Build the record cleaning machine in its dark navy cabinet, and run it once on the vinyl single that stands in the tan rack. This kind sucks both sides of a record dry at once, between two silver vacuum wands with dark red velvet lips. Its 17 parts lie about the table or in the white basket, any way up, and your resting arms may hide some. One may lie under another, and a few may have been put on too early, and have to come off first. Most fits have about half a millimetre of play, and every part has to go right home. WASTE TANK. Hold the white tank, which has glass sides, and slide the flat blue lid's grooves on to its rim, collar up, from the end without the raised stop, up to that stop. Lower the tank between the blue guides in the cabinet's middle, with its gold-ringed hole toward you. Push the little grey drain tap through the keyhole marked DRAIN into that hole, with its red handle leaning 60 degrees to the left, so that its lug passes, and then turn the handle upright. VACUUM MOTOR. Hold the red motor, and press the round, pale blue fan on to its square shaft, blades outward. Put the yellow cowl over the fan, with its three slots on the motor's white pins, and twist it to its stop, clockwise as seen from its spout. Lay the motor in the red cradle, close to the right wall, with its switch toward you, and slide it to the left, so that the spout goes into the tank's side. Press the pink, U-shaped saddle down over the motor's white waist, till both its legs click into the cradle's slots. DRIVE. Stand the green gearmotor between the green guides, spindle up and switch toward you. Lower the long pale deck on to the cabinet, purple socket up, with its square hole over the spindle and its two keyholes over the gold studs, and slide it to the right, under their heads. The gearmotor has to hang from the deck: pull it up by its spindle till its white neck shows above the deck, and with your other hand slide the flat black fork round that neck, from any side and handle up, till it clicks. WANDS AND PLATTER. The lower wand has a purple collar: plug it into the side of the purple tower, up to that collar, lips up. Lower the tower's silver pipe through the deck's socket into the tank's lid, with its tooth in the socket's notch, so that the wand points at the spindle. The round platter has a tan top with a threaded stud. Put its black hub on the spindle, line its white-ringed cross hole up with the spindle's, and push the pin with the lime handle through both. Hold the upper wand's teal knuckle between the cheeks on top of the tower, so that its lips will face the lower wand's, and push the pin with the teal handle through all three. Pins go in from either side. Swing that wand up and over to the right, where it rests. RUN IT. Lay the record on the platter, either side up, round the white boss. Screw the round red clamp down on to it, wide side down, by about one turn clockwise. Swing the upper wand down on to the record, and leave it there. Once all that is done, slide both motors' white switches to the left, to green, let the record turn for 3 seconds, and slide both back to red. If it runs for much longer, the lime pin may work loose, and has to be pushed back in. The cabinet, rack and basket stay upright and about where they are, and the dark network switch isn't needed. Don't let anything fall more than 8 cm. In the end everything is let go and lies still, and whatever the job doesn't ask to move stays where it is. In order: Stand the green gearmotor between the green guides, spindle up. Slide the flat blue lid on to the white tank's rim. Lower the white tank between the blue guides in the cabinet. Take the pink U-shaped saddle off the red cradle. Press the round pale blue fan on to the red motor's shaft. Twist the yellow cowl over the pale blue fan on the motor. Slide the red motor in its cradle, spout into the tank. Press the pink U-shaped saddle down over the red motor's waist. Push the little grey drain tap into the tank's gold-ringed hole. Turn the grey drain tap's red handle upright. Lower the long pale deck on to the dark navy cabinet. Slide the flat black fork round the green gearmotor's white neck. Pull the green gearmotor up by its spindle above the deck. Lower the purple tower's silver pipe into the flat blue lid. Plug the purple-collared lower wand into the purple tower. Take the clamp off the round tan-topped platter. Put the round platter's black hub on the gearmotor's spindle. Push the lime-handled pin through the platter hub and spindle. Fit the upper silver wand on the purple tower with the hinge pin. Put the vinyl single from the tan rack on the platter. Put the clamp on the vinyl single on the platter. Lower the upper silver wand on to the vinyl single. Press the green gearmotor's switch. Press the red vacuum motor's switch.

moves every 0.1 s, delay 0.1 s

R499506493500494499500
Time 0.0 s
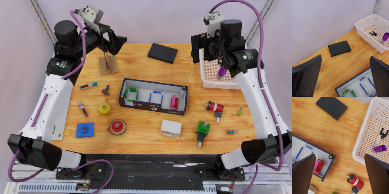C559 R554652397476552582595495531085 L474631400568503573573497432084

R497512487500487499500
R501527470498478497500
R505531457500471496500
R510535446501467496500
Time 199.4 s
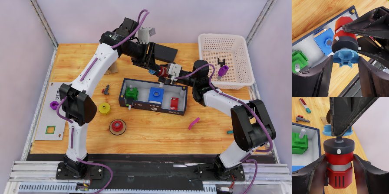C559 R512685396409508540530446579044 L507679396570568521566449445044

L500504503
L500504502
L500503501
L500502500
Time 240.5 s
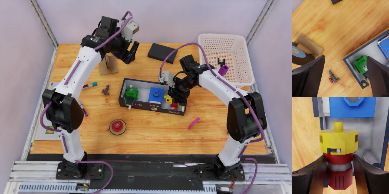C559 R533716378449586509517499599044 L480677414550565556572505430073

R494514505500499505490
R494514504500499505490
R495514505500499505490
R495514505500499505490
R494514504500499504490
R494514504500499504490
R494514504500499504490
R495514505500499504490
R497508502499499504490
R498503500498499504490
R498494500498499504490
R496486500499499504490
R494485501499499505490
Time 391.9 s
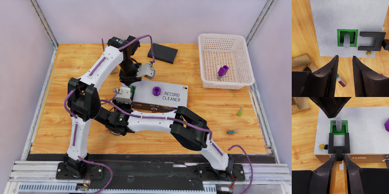C559 R478711374515527595599500484012 L481707393529596496484501401025

L500482501495502475500
L499483501495502473500
L500494500495503473500
L502504499495503474500
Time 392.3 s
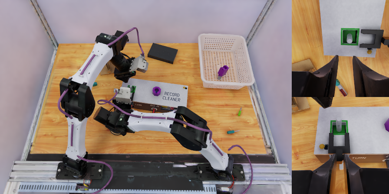C559 R478711374515527595599500484012 L478702395548588495485502401025

L503512499496503478500
L505512500497503482500
L505510501498502486500
L505507501499502488500
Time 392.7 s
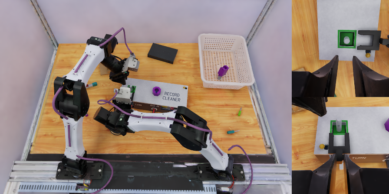C559 R478711374515527595599500484012 L476705394561579490485500401025

L504505500499501491500
L502506499498501493500
L500506498497500494500
L499507496497500495500
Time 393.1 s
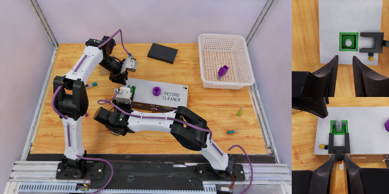C559 R478711374515527595599500484012 L477707395566574490484501401025

L498508496496499496500
L499506497497500497500
L501502498498500497500
L502501498498500497500
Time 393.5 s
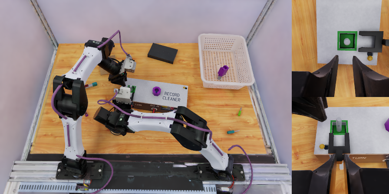C559 R478711374515527595599500484012 L476709394567573489484500401025

L502501498498500497500
L502501498498500497500
L501502498498500497500
L500503498
L500503499
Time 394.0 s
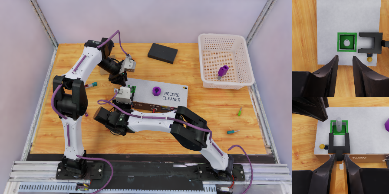C559 R478711374515527595599500484012 L477708394569572489484500401025

L500502499
hold
hold
hold
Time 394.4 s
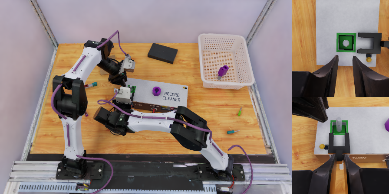C559 R478711374515527595599500484012 L476708394570571488484499401025

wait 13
L503504502
L505506503501499500500
L508510503
L509513502
L511511501
L513510501
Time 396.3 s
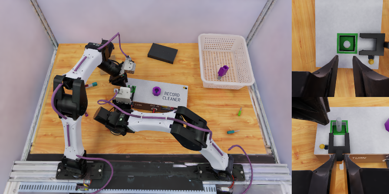C559 R478711374515527595599500484012 L477711394570571489484500401025

L512508500
L511507501
L509506501
L509505501
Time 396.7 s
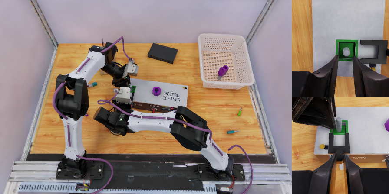C559 R478711374515527595599500484012 L480715394570571488483500401025

L507503501
L507503500
L507503500
L506503500
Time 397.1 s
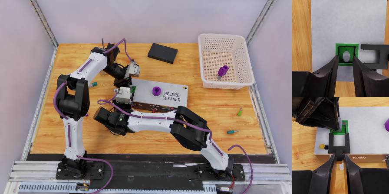C559 R478711374515527595599500484012 L482716393570570488484500401025

L506502500
L506502499500499501500
L504502499
L503501499
